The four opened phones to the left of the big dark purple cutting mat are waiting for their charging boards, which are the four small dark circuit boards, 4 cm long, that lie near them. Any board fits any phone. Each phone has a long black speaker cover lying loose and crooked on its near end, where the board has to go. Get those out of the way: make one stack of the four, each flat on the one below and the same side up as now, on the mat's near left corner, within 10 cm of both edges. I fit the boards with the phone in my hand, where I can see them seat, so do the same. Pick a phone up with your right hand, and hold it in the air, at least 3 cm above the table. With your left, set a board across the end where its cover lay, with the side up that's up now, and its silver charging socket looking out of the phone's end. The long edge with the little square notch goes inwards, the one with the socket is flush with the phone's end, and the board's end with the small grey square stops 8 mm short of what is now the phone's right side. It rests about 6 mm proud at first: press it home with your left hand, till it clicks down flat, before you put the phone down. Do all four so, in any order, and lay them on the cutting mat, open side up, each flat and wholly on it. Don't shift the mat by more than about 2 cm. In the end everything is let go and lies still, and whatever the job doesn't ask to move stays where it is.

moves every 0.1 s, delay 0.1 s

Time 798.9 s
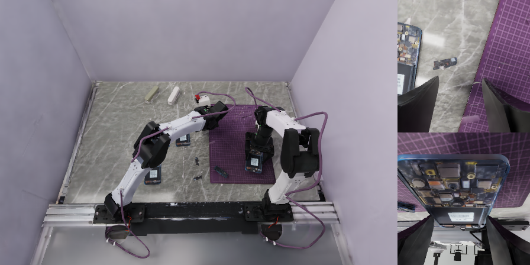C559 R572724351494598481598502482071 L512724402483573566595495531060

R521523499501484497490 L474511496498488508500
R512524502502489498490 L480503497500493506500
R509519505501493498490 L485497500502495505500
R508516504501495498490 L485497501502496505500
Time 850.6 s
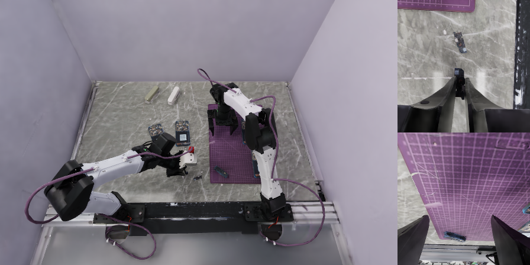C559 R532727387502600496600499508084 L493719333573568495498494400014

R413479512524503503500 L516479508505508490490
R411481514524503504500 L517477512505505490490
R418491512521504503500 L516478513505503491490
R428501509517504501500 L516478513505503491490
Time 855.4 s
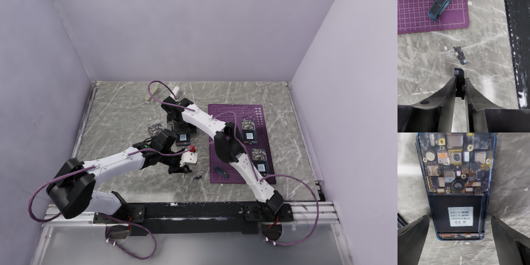C559 R487735389501596528600497508084 L497715335579561490488499401014

R498501503
R498501503
R499501503
R499501502
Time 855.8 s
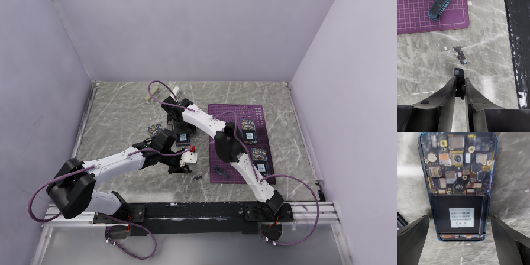C559 R486735389500596529600498508084 L497715335579561490488499401014

R500501502
R500501502
R500501502
hold
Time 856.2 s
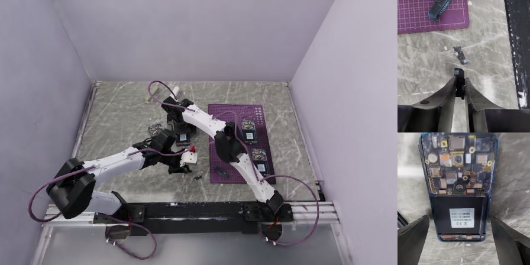C559 R486735389499596529600498508084 L497715335579561490488499401014

hold
hold
hold
hold
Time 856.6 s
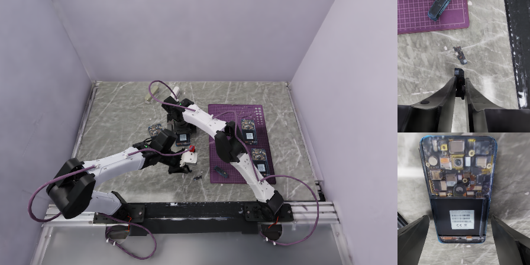C559 R486735390499596529600499507084 L497715335579561490488499401014

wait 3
R500502499
R500502499
R500502499
R500502499499499499487
R500502499499499499487
R500502499499499499491
hold
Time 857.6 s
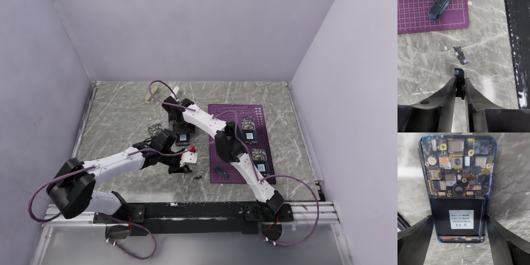C559 R486735390499596529600499507072 L497715335579561490488499401014

hold
hold
hold
R500503500
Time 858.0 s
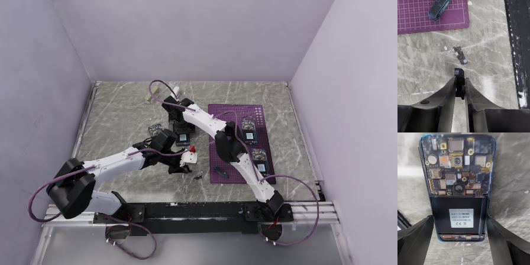C559 R486734390499596529600499507072 L497715335579561490488499401014

R500505500500500500460
R500506500500500499460
R500506500500500499460
R500506500500500499466
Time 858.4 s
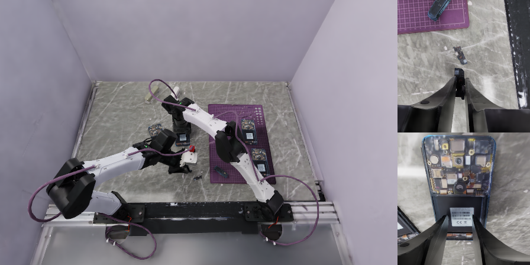C559 R486734390498596529600499507032 L497715335579561490488499401014

R500506500500500499471
R500504500500500500486
R500502500
R500502500
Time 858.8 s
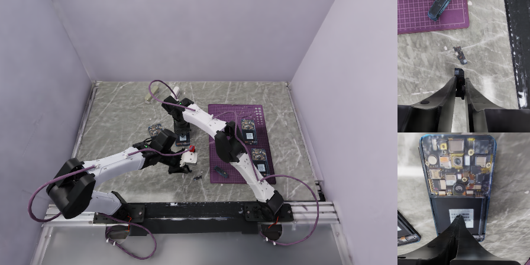C559 R486734390499596529600499507000 L497715335579561490488499401014

R500502500
R500501500
R500499500
R502487498
R503475497
R505462495
R506449494
R506451494
R507458492
R518472477500501499500
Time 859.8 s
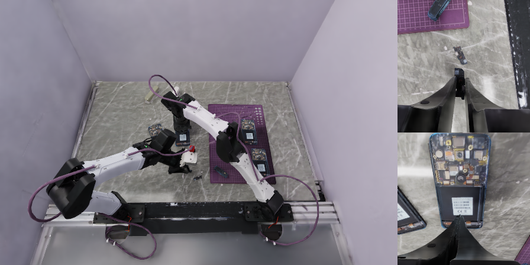C559 R486727390498596529600499507000 L497715335579561490488499401014

R525474464500503500500
R534472449502505501500
R530464448507506506500
R519470457509506508500
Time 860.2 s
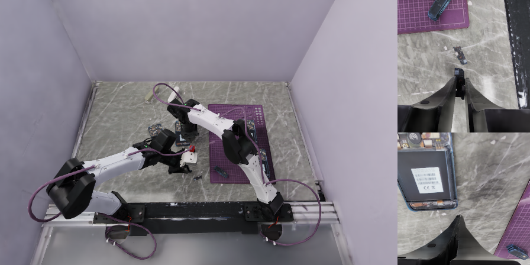C559 R498728376507598521599492506000 L497715335579561490488499401014

R512481467510506508500
R502496487509505507500
R500509498507505504500
R497509505506504504500
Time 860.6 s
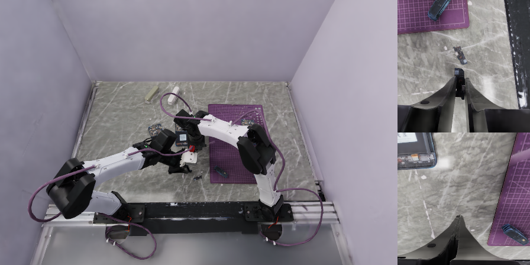C559 R504726364503597525600496503000 L497715335579561490488499401014

R496506507506503503500
R497503506505502502500
R499501504504502501500
R500498504503502501500
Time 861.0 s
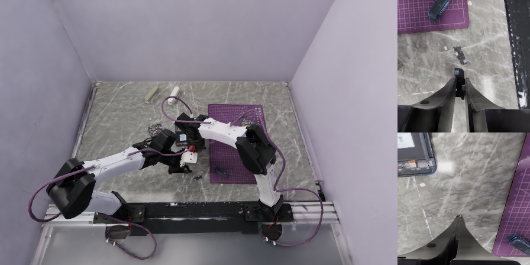C559 R503730364501596527600499502000 L497715335579561490488499401014

R501498502502502500500
R502497501
R502496501
R503496501
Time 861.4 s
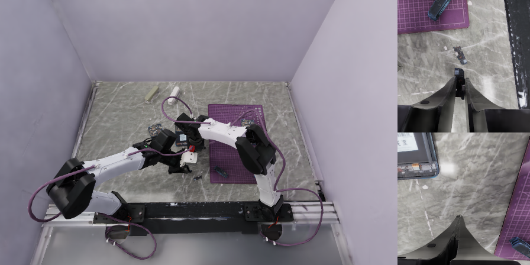C559 R502730365500596528600500502000 L497715335579561490488499401014

R503496501
R503497501
R503497500
R502497500
R502497499
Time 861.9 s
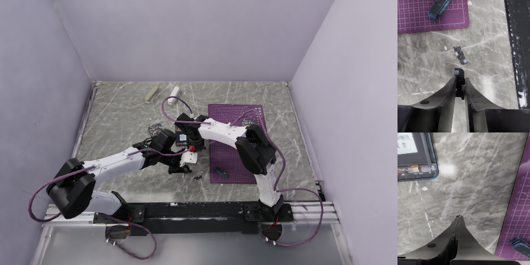C559 R503730365501596529600499500000 L497715335579561490488499401014

R501497499
R501497499
R501497499
R501497499
